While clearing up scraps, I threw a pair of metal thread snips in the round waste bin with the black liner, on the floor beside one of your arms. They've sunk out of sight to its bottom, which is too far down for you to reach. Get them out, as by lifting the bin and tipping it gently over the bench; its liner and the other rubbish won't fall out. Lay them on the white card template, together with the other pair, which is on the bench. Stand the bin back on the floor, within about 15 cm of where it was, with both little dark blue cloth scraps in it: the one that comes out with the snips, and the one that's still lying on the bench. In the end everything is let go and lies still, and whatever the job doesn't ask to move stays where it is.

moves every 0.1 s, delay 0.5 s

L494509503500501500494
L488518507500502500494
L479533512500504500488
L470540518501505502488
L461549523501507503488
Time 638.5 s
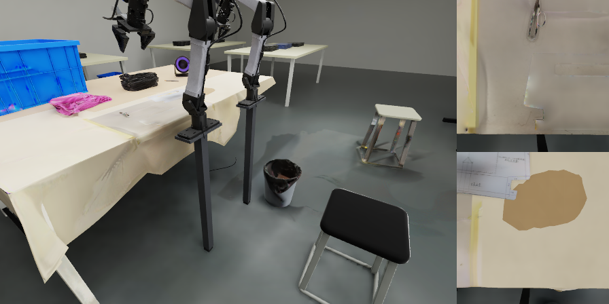C530 R483518606457586528555501583094 L409521490461588526555500584094

L454553528502508504488
L451553531503509505488
L451552534504510506493
L456545534505510507500
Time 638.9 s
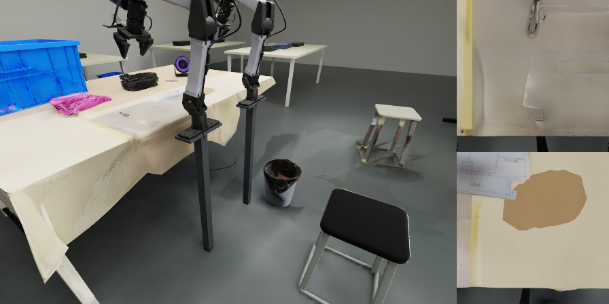C530 R483518606457586528555501583094 L407529491464590525555499584081

L461539532505510507500
L469527528505509507500
L475519524505508506500
L483511519504506505500
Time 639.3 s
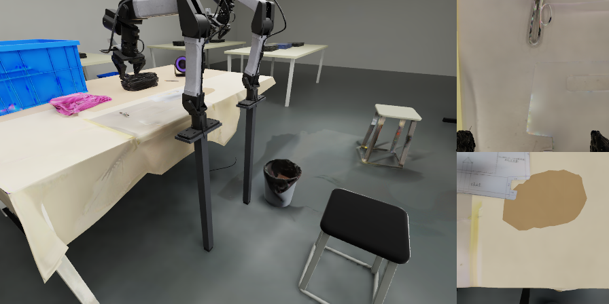C530 R483518606457586528555501583094 L396550495468592524558499581064

L489508516504506503500
L495506512503505501500
L498505510502504500500
L500504509502504500500
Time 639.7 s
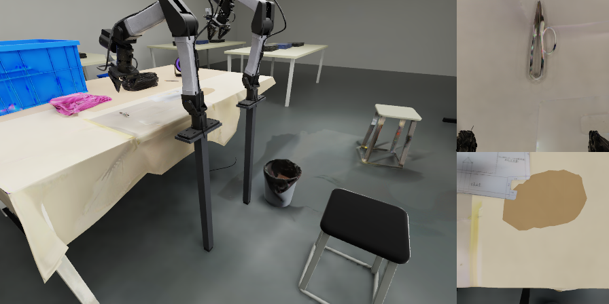C530 R483518606457586528555501583094 L386564502467590527563500577063

L501503508502504500500
L501503508502504499500
L502504508502504499500
L502503507501503499500
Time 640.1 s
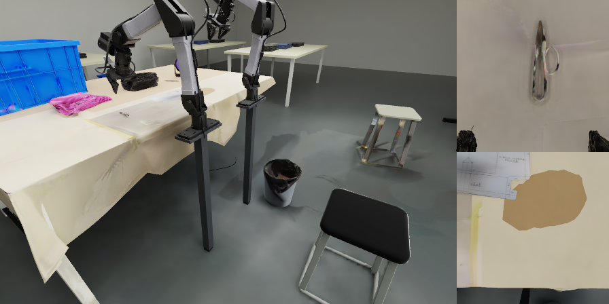C530 R483518606457586528555501583094 L382566504464589529565501576063

L501502505
L501501503
hold
hold
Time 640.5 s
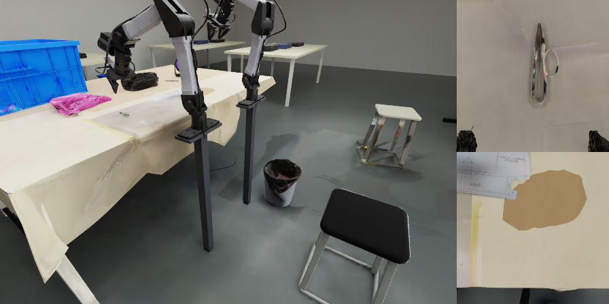C530 R483518606457586528555501583094 L382566504464588530566501575063

hold
L497511504500499500495
L493521508500497500495
L489537515500496499500
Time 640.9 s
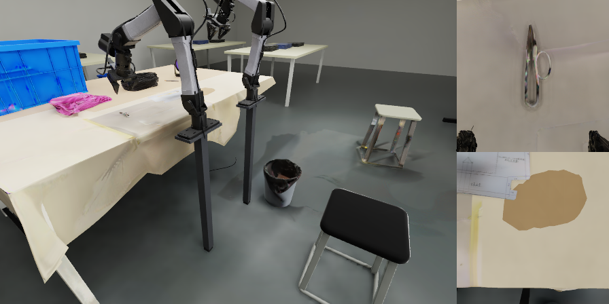C530 R483518606457586528555501583094 L382567506466588532567500574063

L484545519500493500500
L481543518500491502500
L479538515500490504500
L479528509501491505500
L480523504501492505500
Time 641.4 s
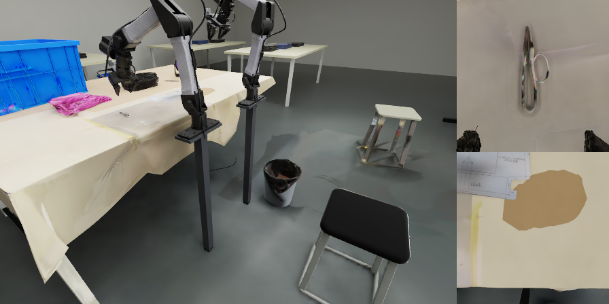C530 R483518606457586528555501583094 L382571508467589532568499573059

L483519500500493504500
L486516499499494504500
L488514498499494503500
L490513498499494503500
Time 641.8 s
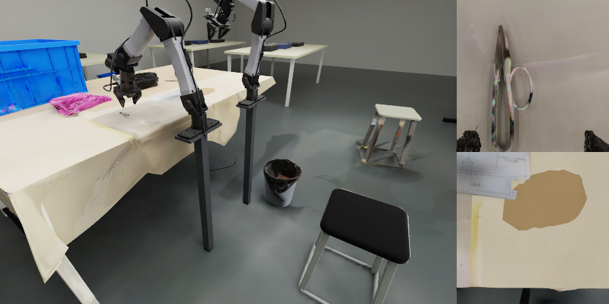C530 R483518606457586528555501583094 L380586515470590532568496574059

L491511497499495502500
L493510497498495502500
L494507496498495501500
L495506496498495501500
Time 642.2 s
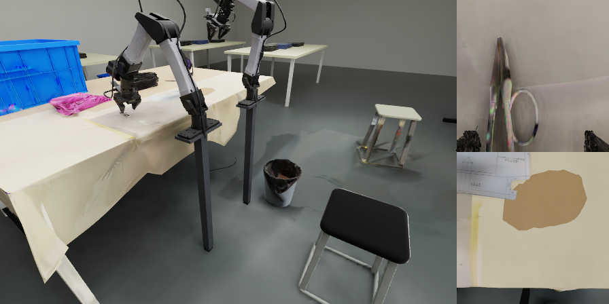C530 R483518606457586528555501583094 L377594517467589533566497575059

L496506494498495500494
L497506494498495500494
L498506494497495500488
L499506493497495499488
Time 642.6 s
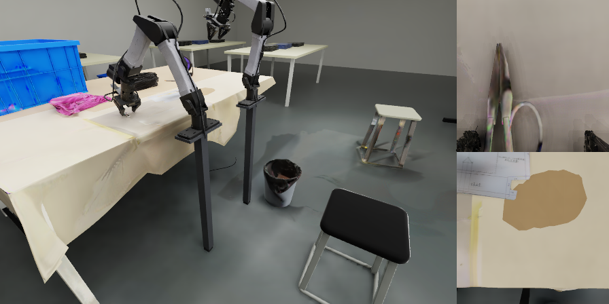C530 R483518606457586528555501583094 L375597518466588533566497575059

L499506493497495499488
L501506495498496498488
L502506496498497498488
L503505497499499498488
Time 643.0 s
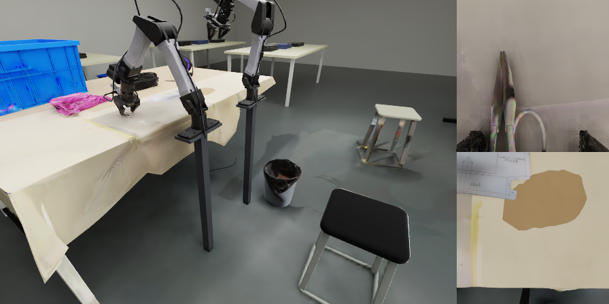C530 R483518606457586528555501583094 L374597518464587533565498576051

L504505498499500497488
L505505499499501497488
L506505499499501497489
L506505499499501497491
